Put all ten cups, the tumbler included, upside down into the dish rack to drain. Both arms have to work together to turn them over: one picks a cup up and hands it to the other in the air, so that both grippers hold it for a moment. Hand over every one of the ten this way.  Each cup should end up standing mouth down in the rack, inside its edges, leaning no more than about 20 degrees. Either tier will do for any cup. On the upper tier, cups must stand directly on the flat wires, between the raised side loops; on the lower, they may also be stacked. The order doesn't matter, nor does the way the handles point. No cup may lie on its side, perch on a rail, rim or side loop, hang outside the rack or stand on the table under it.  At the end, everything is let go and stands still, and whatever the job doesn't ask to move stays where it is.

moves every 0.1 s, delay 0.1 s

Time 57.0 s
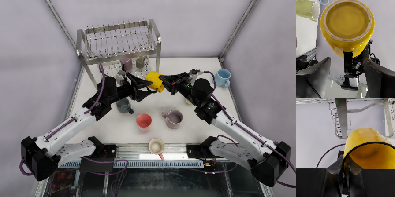C561 R509628349438501578498600497006 L497637340581519556509403520060

L505500504498499499500
L505497502498501500500
L503497501
L502498501
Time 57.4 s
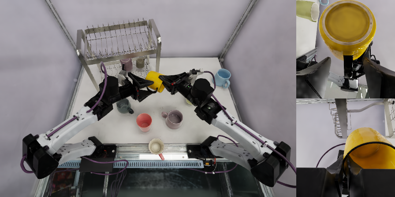C561 R509628349438501578498600497006 L499636341581519556509402520060

L501504499497500500460
L500506499497500501460
L500506499497500501460
L500505500497500501478
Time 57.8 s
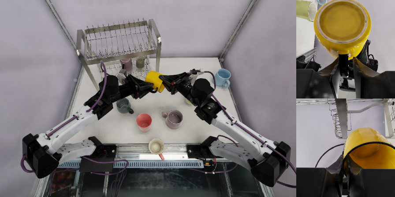C561 R509628350438501579498600497006 L499636341581519556509402520019

L500503501498500500484
L500502501499500500489
L500501501499500500489
L500502501499500500489
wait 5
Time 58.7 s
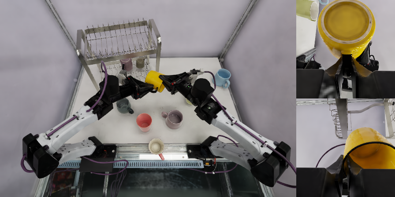C561 R509628350438501579498600497006 L499636341581520555509403522012

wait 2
R500499500500500500524
R500499500501500500524
R500499500500500500521
L500494499
